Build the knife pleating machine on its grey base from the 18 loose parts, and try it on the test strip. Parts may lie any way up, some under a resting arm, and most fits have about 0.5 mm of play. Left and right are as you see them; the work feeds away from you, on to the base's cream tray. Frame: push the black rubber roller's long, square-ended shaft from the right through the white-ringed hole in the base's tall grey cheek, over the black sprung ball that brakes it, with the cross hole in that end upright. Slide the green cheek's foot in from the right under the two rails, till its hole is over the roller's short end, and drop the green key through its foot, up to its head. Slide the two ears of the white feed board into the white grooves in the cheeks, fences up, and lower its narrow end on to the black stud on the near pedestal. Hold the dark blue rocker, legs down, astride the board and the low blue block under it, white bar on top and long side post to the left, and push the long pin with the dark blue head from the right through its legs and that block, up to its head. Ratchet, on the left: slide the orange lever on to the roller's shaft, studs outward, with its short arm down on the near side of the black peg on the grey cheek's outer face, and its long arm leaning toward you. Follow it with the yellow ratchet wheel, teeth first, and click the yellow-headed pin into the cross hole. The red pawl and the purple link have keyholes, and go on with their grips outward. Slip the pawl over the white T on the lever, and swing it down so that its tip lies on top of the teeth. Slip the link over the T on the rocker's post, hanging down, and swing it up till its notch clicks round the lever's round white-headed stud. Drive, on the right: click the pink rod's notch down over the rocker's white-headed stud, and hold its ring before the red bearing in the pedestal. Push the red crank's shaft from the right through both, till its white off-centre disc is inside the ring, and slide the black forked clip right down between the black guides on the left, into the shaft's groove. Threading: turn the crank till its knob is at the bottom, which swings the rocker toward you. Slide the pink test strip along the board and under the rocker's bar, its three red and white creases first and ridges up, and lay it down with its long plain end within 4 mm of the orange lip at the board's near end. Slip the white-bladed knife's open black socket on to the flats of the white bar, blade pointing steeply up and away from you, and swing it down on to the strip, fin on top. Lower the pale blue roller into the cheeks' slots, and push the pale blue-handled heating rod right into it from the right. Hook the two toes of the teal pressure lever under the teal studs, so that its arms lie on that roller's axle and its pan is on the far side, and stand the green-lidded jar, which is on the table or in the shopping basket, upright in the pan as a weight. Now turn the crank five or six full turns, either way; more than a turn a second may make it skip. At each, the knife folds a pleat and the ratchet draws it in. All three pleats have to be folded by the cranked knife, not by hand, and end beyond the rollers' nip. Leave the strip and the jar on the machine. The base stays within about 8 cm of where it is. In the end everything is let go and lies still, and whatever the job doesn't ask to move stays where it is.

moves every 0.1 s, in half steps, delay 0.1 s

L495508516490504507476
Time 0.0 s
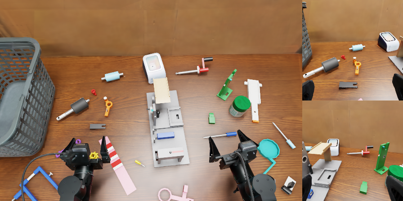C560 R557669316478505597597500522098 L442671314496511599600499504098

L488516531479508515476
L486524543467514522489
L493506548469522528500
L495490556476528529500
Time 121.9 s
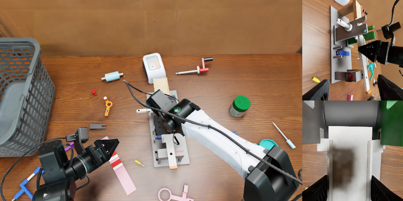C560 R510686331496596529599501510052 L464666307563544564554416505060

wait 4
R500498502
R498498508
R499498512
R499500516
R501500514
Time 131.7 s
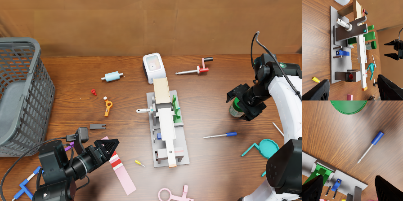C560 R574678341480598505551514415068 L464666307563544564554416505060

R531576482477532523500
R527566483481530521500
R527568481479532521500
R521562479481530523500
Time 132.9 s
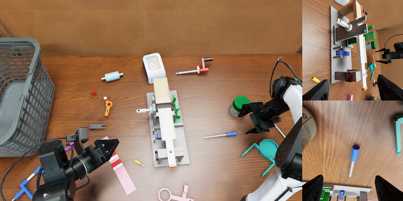C560 R587696334465593495521503402068 L464666307563544564554416505060

R499532488491514515500
R499532488491514515500
R497530488491514513500
R494524492495510510500
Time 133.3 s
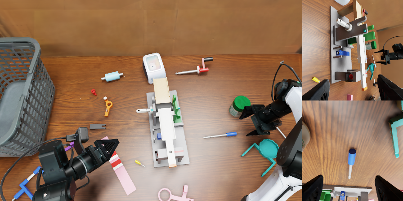C560 R588699333462592494517501402068 L464666307563544564554416505060

R492520496495508510500
R492518496495508510500
R492516496495508510500
R492514496496508508500
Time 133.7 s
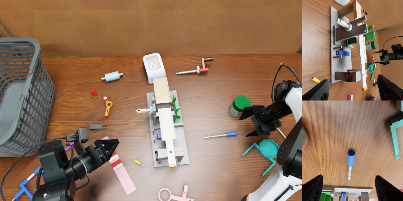C560 R588700333461592494516501401068 L464666307563544564554416505060

R494512496496506506500
R494508498498504504500
R498504500
hold
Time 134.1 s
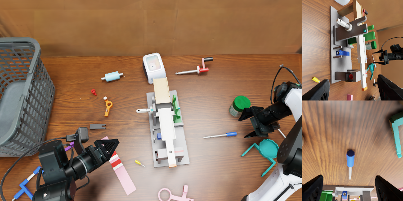C560 R587701333458591494514500401068 L464666307563544564554416505060

hold
hold
hold
R488522499500500500470
R480540497500500500470
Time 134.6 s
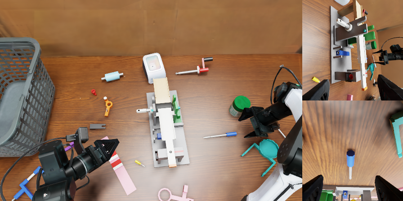C560 R587702333458591495513501401054 L464666307563544564554416505060

R476540493496500502486
R474534495
R472528500
R472524500
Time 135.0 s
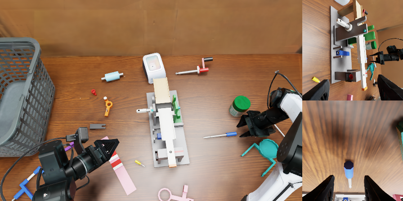C560 R585709332458591495511500401039 L464666307563544564554416505060

R478518499
R480514501
R482514501
R480514501
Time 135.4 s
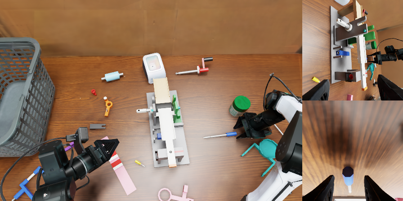C560 R584712332458590495511500401039 L464666307563544564554416505060

R480516501
R480514501
R482510501
R484504501
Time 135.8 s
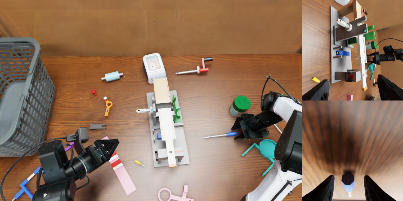C560 R583715331458590495511499401039 L464666307563544564554416505060

R486500501
R488500503
R488500503
R490500503
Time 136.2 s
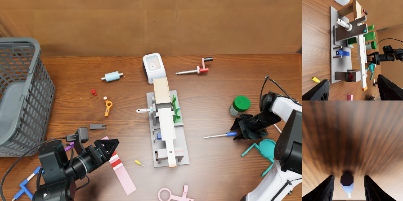C560 R582715331457590494512499401039 L464666307563544564554416505060

R494500502
hold
hold
hold
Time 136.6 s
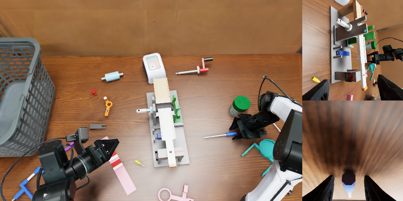C560 R581715332458590494512499401039 L464666307563544564554416505060

R500500500500500500471
R500500500500500500471
R500500500500500500485
hold
